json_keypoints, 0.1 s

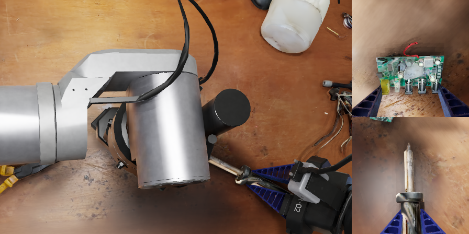R 179 -112 23, 33 63 -70, 88 -47 0, 22. L 224 93 23, 1 -1 -100, -71 -70 0, 67. Camera 156 170 689, 18 -23 -96, -6 -97 22
{"right": {"points": [139.1, -187.6, 107.0, 160.4, -102.1, 23.0, 197.2, -121.6, 22.8]}, "left": {"points": [222.7, 94.4, 143.1, 192.6, 62.3, 23.2, 254.9, 123.7, 23.0]}}

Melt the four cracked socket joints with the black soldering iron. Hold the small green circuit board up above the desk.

{"right": {"points": [138.4, -190.9, 130.5, 173.6, -108.7, 49.9, 191.2, -118.0, 50.5]}, "left": {"points": [215.6, 104.6, 164.6, 196.4, 67.5, 46.0, 251.4, 118.2, 44.9]}}
